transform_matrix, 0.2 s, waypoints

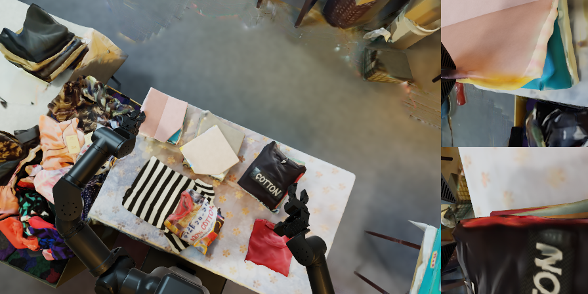R 582 -333 192, 64 -10 -77, 26 96 8, 41. L 613 503 178, 58 20 -79, -6 98 21, 9. Camera 464 17 1389, 13 5 -99, 40 -92 0
right matrix: -0.727 0.259 0.635 0.582 0.252 0.962 -0.105 -0.333 -0.639 0.084 -0.765 0.192; gripper: 0.041
left matrix: -0.815 -0.063 0.576 0.613 0.070 0.976 0.205 0.503 -0.576 0.207 -0.791 0.178; gripper: 0.009

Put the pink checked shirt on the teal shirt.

right matrix: -0.727 0.259 0.636 0.582 0.251 0.962 -0.104 -0.332 -0.639 0.084 -0.765 0.192; gripper: 0.042
left matrix: -0.816 -0.065 0.574 0.610 0.065 0.977 0.203 0.526 -0.574 0.203 -0.793 0.128; gripper: 0.000
